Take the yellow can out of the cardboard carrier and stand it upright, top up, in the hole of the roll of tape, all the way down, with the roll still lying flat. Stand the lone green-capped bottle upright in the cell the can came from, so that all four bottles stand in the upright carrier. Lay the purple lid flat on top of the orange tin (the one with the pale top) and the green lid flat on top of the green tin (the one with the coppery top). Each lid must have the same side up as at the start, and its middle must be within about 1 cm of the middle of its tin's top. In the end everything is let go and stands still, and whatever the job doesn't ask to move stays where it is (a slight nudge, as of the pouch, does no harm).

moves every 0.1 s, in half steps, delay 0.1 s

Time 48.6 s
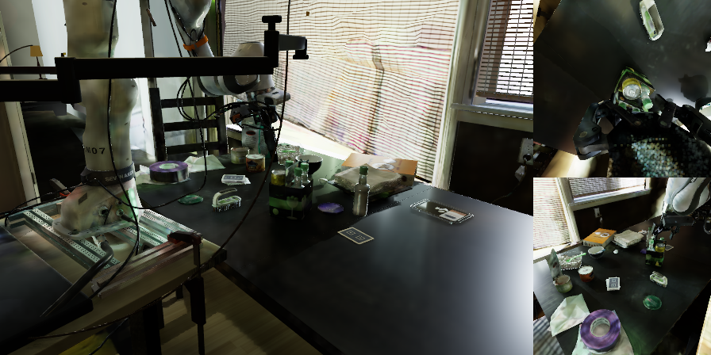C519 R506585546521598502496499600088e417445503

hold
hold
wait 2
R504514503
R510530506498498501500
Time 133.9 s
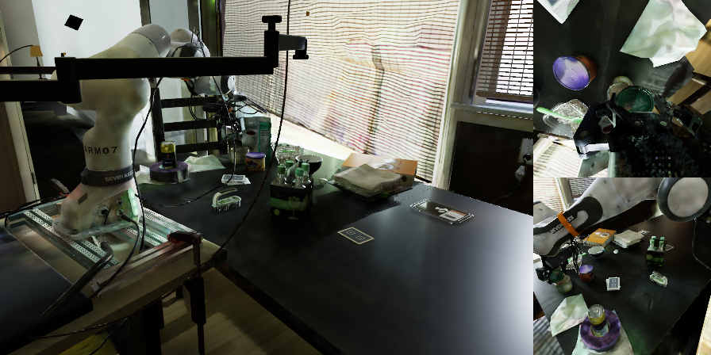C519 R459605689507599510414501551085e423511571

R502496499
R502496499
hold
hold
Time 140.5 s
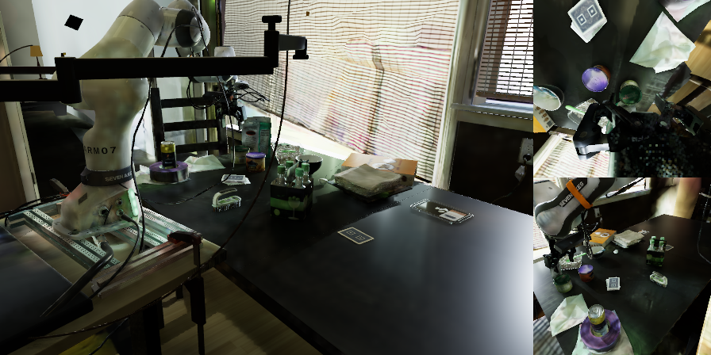C519 R462591677507599510415501552088e424487562

R502504504
R502504504
R502504504
R502502504
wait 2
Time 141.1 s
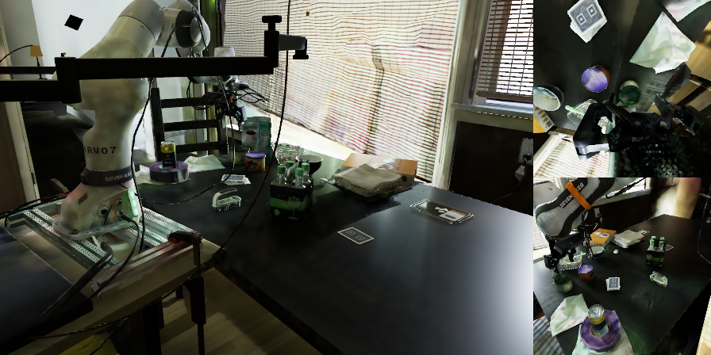C519 R462591677507599510415501552088e424488562

R502498504
hold
hold
hold
hold
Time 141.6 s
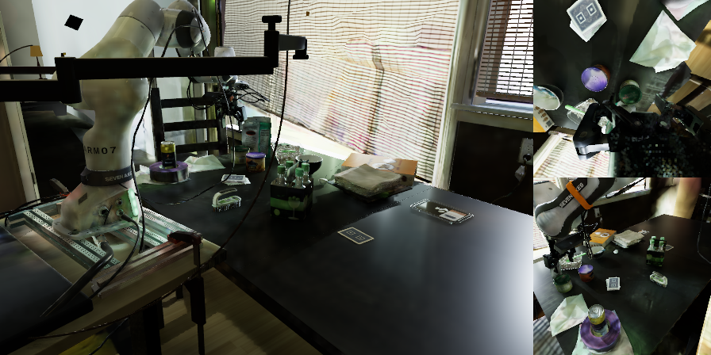C519 R462591678507599510415501552088e424488562

hold
hold
hold
hold
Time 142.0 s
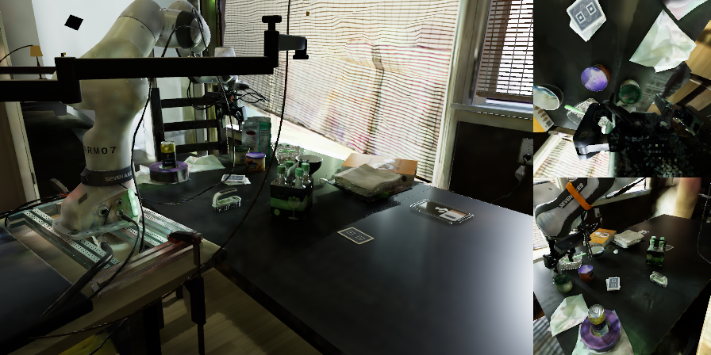C519 R462591678507599510415501552088e424488563

hold
hold
hold
hold
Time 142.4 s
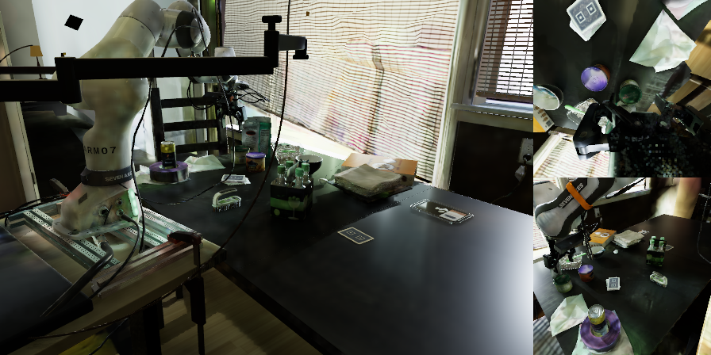C519 R462591678507599510415501552088e424488563

hold
hold
hold
hold
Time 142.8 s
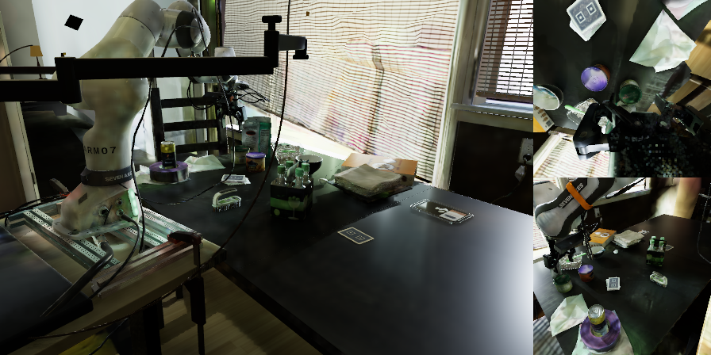C519 R462591678507599510415501552088e424488563

done
